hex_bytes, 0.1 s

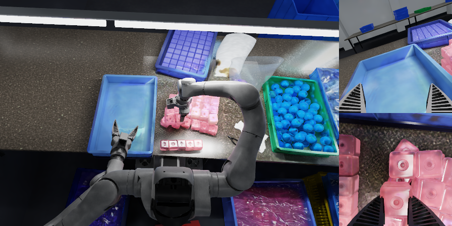R 97 1151 591, 0 100 0, -8 0 100, 44. L -226 1067 497, 3 36 93, 95 30 -14, 119. Camera 1289, 2 88 47, 100 -2 0

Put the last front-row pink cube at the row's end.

7A579B7FF806805801B71800800800800800800027
